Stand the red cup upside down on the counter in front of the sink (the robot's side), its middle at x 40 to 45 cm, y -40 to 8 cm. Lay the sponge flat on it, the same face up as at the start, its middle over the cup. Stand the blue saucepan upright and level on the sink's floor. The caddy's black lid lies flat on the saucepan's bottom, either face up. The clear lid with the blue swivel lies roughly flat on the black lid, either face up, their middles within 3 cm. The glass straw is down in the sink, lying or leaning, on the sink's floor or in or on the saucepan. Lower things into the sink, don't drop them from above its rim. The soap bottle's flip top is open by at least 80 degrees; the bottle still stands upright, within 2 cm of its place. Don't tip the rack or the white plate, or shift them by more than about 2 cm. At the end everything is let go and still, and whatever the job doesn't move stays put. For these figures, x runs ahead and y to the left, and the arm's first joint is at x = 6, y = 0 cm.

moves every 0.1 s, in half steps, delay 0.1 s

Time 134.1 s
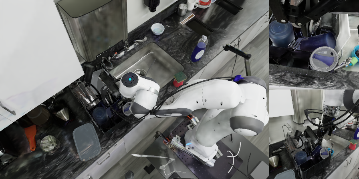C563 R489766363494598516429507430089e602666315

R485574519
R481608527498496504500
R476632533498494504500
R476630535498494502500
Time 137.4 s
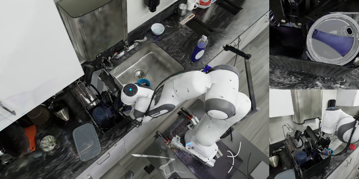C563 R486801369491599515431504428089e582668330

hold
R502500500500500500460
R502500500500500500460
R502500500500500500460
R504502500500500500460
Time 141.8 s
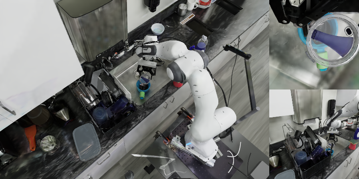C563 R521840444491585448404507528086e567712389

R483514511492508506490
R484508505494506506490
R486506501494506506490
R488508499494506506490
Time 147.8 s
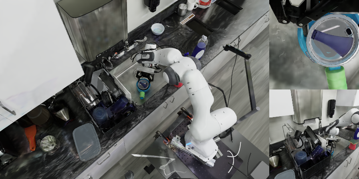C563 R518864446487583445405506531086e565734396

R502498498
R502498498
R502498498
R502498498
R502498498
R502498498
R502498498
R502496498500500498514
R502496498
R502496498
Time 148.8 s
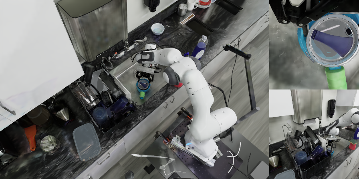C563 R518864446487583445405506531089e565734396

R502496498
R506494506
R509492514
R515476525
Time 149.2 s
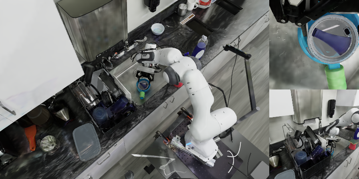C563 R519863446487583445405505531089e566733396

R518460535
R518428537
R518400535
R517368529
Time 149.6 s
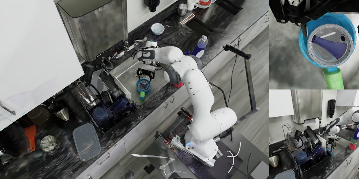C563 R520857451486584447405505532089e567729396

R517348523
R517334515
R520330507496498496500
R520348499496498496500
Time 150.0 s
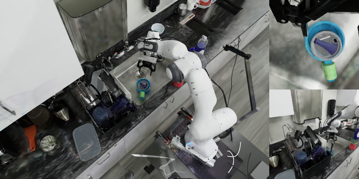C563 R520833455485583447405503532089e569719393

R522366495494498494500
R522406493494498494500
R522438493496498494500
R520472495496498494500
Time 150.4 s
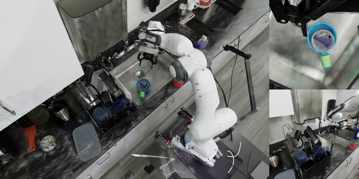C563 R520815456485583446405503532089e571710390

R518492495496500494500
R518502495496500494500
R516504497496500494500
R516502499496498494500
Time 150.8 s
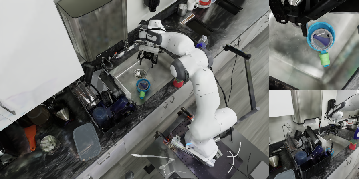C563 R521814455485583446405503532089e572709389

R514500501498498494500
R512498503
R506498504
R502498504
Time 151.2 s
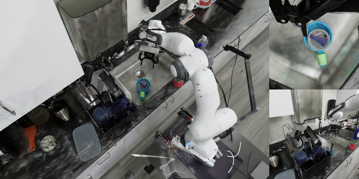C563 R523814454487583445405506531089e572709390

R498498504
R496500504
R496502504
R496504502
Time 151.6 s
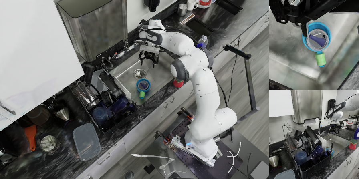C563 R523814455488583445405506531089e572709390

R496504502
R498506502
R498506502
R500504502
hold
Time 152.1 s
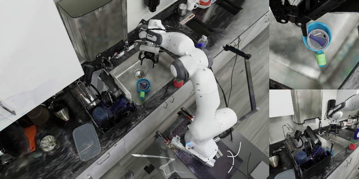C563 R523814455488583445405506531089e572709390

hold
hold
hold
hold
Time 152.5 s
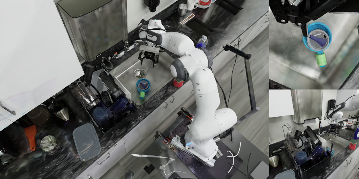C563 R523814455487583445405506531089e572709390

hold
hold
hold
hold
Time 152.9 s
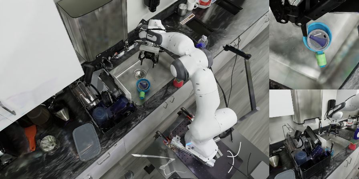C563 R523814455487583445405506531089e572709390

hold
hold
hold
hold
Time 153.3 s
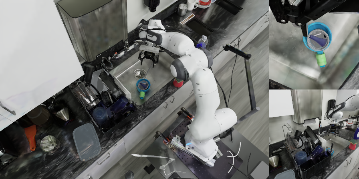C563 R523814455487583445405506531089e572709390

hold
hold
hold
hold
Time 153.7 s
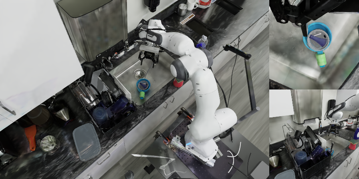C563 R523814455487583445405506531089e572709390

done
